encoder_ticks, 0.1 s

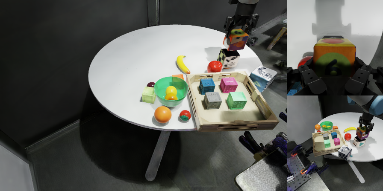R joints -206 -56 89 -123 -90 -3, 659 -175 169, 0 0 -100, -39 -92 0, 76. Camera 142 553 587, 65 -26 -71, -44 -89 -8
-299,1416,3058,648,1025,2011,76

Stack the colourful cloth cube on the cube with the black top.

-296,1430,3061,632,1025,2013,36
